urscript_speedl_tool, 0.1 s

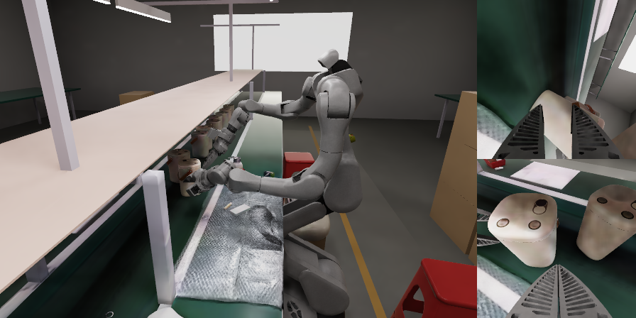R -182 574 1449, -58 79 -20, -33 0 95, 0. L -233 595 1254, -52 50 69, -59 -80 13, 54. Camera 665, 0 34 94, 100 0 0

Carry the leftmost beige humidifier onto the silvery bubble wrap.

speedl(in_tool([-0.011, 0.005, 0.089, 0.00, 0.00, 0.00]), a=5) # right
rq_move(255) # right
speedl(in_tool([0.018, 0.005, 0.094, 0.00, 0.00, 0.00]), a=5) # left
rq_move(140) # left
